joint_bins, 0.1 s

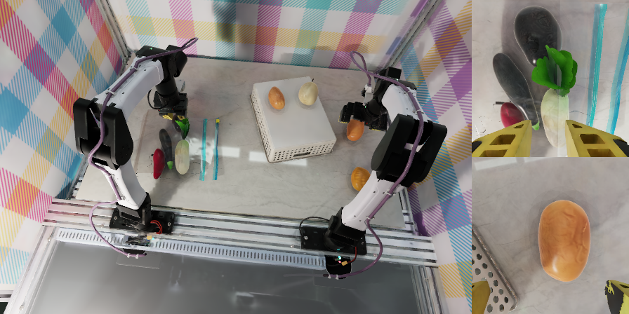R joints -13 107 85 -53 -2 -3, 398 -392 96, 25 -2 -97, -16 -99 -2, 89. L joints -13 100 90 -77 0 -16, 321 238 147, 3 0 -100, 7 -100 0, 25. Camera -185 3 860, 47 3 -88, 10 -100 2

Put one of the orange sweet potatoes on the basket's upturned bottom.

127 128 129 127 127 127 227 128 128 128 128 128 128 61
